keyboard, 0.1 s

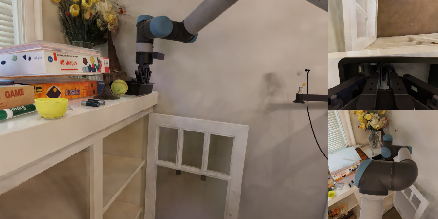R -91 76 945, 0 100 2, -31 2 -95, 9. Camera 103, 1 18 98, 100 -6 0

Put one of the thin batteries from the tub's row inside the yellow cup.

> a1 r12 x9
